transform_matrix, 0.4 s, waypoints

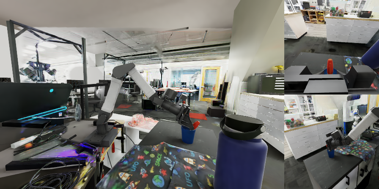R 509 -13 92, 87 -28 -41, -30 -95 2, 44. Camera 271 -539 319, -6 99 -11, 100 7 1
matrix: 0.391 -0.300 0.870 0.509 -0.107 -0.954 -0.280 -0.013 0.914 0.016 -0.405 0.092; gripper: 0.044

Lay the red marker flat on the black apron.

matrix: 0.357 -0.285 0.890 0.526 -0.104 -0.959 -0.265 -0.016 0.928 0.002 -0.372 0.104
